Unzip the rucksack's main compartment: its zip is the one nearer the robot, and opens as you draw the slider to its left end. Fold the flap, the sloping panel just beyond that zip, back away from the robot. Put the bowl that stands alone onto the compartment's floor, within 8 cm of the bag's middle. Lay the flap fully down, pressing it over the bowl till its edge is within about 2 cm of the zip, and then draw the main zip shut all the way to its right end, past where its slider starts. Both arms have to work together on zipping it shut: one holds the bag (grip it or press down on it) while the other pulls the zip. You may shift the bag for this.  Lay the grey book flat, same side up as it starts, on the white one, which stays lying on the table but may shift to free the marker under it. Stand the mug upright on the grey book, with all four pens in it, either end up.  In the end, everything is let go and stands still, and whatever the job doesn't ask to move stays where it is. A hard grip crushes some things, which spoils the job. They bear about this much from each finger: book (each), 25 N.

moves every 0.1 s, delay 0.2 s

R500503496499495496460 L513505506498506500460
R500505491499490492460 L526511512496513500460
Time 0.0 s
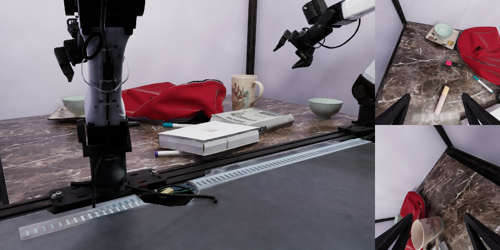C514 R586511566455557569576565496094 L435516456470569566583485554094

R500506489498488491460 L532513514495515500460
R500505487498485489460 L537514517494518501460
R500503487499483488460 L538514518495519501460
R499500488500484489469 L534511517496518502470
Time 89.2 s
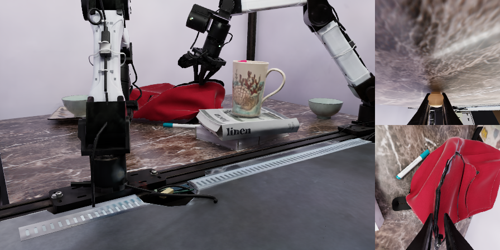C514 R506528519465591521440461570022 L450559463503593463600500508022

R504508498499499497490 L500499500500500500506
R504509498499499497490
R504508498499499497490
R504509498499499497490
R504508498499499497490
R504508498499499497490
R504508498499499497490
R504508498499499497490
R504508498499499497490
R504508498499499497490
R504509498499499497490
R504509498499499497490
R504508498499499497490
R504505499500499498490 L501485500506499501500
R505502500 L502470501511498501500
R505499501500499500490 L503459501515497501500
R511500503500497499490 L510451505519496501500
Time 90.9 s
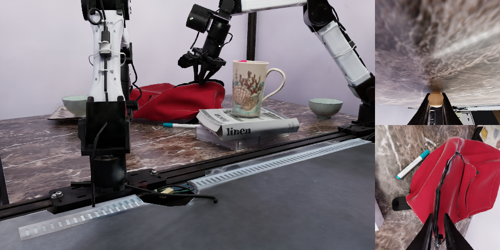C514 R506528519465591521440461570022 L450558462503593464600500508022

R518500505500495499490 L518452506520495501500
R524500507500494499490 L526457504519495501500
R522500507500495498490 L523472503513496500500
R523500508500495497490 L527473505514496500500
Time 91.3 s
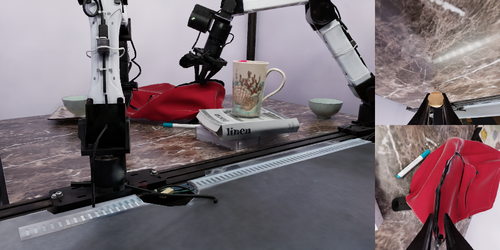C514 R508528520463591520439460568022 L453543463502598482599500511022

R525500508500496497490 L527472506515495500500
R530500509500495497490 L532467506518494501500
R528500508500496496490 L528469508517495500500
R529501508501497496490 L527467509518494500500
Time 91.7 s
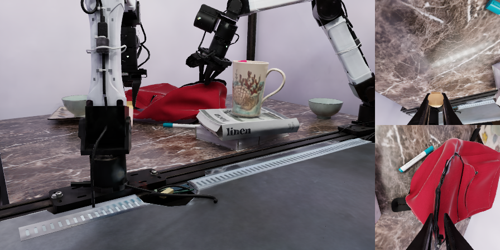C514 R512528521461590518435459564022 L460535463502600493599499513022

R530500509501497495490 L527469509517494500500
R535500509501497495490 L531465509519494501500
R532500509501498495490 L526468510517495501500
R533501509501498495490 L524464512519494501500
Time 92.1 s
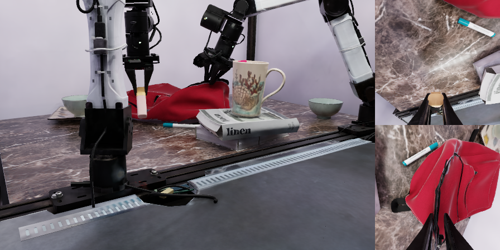C514 R517528523459590515431459560022 L470526462502600507599497514022

R534501509501498494490 L523461515521493501500
R537500510501498494490 L528456516523493501500
R534501509501499494490 L523460516521494501500
R535501509501499494490 L522458517522493500500
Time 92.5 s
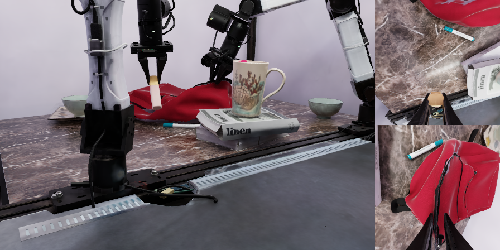C514 R520528524458590513429459557022 L477519462501599517599497516022

R537501509501499494490 L522458517523492501500
R539501510501498493490 L528453516524492501500
R536501509501499493490 L523457516523493500500
R536501509501499493490 L522454516523492499500
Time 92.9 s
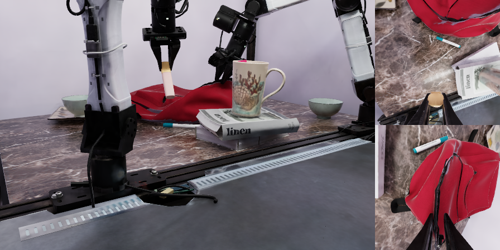C514 R526528527457590511426459552022 L486509464499595532598496517022

R538501509501499493490 L520455515523491499500
R541501509501499493490 L527449515525492499500
R538501508502500493490 L522457513522493499500
R537501508502500493490 L520458513522492499500
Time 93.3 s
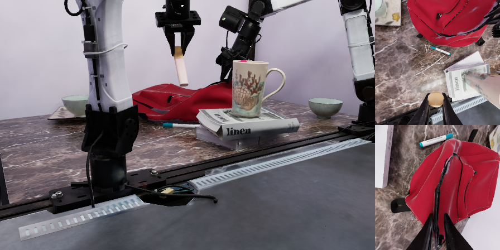C514 R530528528457590509423458549022 L493500465498590544598493519022

R538501508502500493490 L520458513521491500500
R541501509502499493490 L526452514523491500500
R538501508502500493490 L522460513520492500500
R538501508502499492490 L521465513519491500500
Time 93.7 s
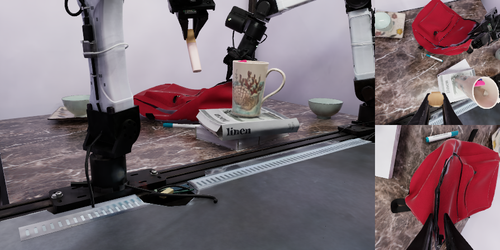C514 R536528530457590507421458545022 L502488467497580560598490519022

R538501508502499492490 L522466512520491501500
R541501508502498492490 L530459512522491500500
R539501506502499492490 L524465510519492499500
R541501507502499492490 L526471511518492499500
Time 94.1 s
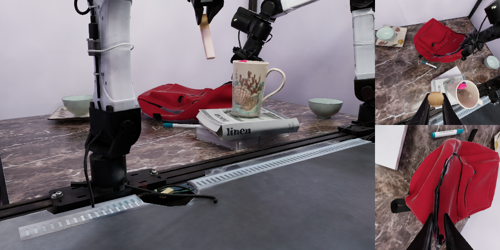C514 R540528532456590505420458542022 L510482468494573568597489521022

R543501507502498492490 L529477510517492499500
R544501507502498492490 L534478510517493499500
R538501505502500492490 L540483509517493499500
R530501502502501492490 L539485509517492498500
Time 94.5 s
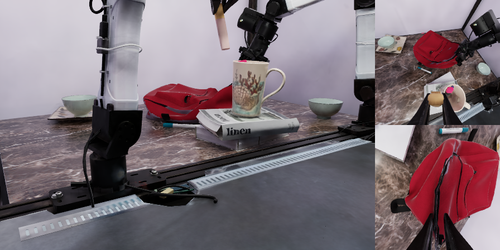C514 R546528535456590504418458538021 L520477470492565575597487521022

R524501500502502492490 L535485509516492498500
R523501499502503492521 L528498508513493499500
R523501499502503492521 L519511508509494500500
R523501499502503492520 L512523507506495501500
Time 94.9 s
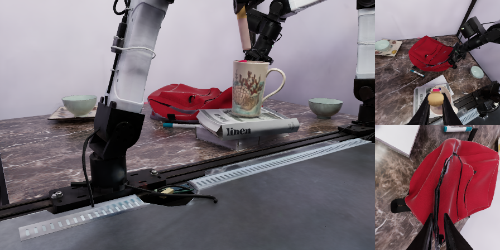C514 R548529535458591503416460537031 L532478471488559580597488523022

R515496502503503496500 L512531508504496501500
R508492502503503499500 L514532508504497500500
R500490503503502502500 L514528508504497499500
R497475508501503504478 L514522508504497498500
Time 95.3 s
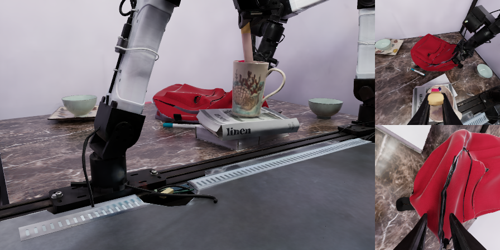C514 R556531534468595504413469538042 L533490472483561578597496525022

R497462512499504505478 L513519507504497498500
R499453514498505505486 L512516506504498498500
R500460523494508503500 L510517505504498498500
R497469529492509503500 L510516505503498498500
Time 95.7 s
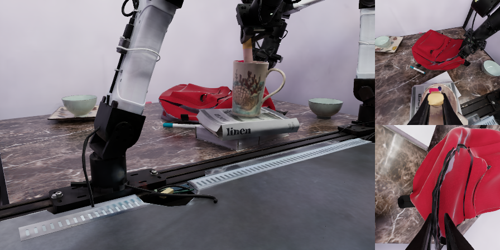C514 R560526535472596503413473542023 L535497473481562576597499526022

R493480531490510503500 L511515505503498498500
R490489522492507504500 L511510505504499497500
R489491516493505505500 L510510505504499497500
R489490511493504505500 L510508504504499497500
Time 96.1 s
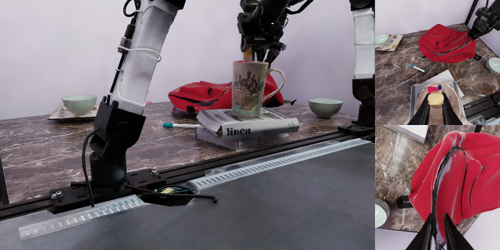C514 R563520545475597500417479552023 L535502473479563575597501526022

R490489513493505505500 L510506504504499497500
R491492514493506505500 L510506504504499497500
R491494512494505505500 L510507504503499497500
R490494510494505505500 L509507504503499497500
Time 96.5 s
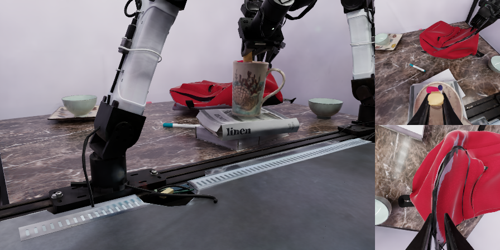C514 R564519548477597496419483556023 L535504473479563575597502526022

R489493510494505505500 L509507504503499497500
R489493510494505505500 L509507504503499497500
R489495509495505505500 L509506504504499497500
R488496507496504505500 L509504504504498497500
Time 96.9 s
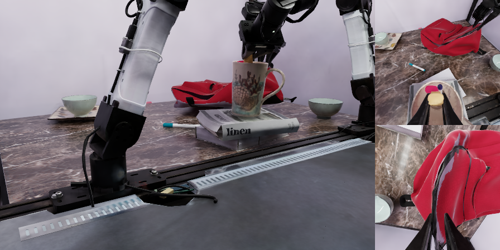C514 R565518550478597493420486559023 L536506473478564574597503526022

R487496504497504505500 L508503504504498497500
R486495503497503506500 L508501504504498497500
R486496503497503506500 L508499504504499496500
R486496503497503506500 L507498504505499496500
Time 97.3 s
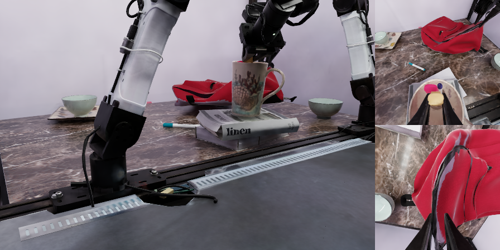C514 R566518551478597493421487560023 L536508473478564574597504526022

R487496503498503506500 L507497504505499496500
R489497503499502505500 L506498503504499497500
R491497502500501504500 L503498501503499499500
R493498503501500504500
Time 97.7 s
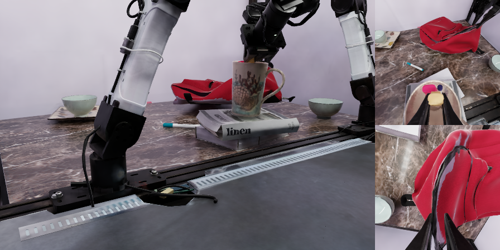C514 R564517551476597490423487563023 L538507474480563575596499527022

R494498503501499503500
R495498502502499503500 L498499500
R496499502 L497499500
R497499502 L498500500
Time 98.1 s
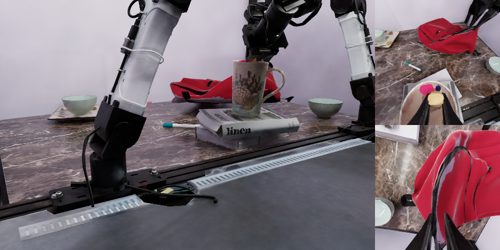C514 R563517551475596489424487564023 L538507474480562576596498527022

R498499502
hold
hold
hold
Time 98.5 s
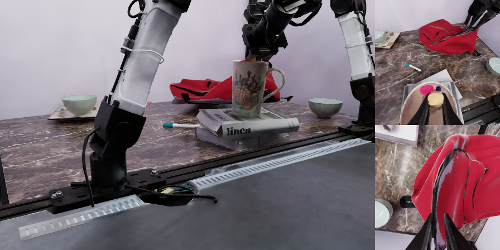C514 R562517552473596490424485563023 L538507474479561576596499527022

R502500499
R503500499
R503500499
R503500499
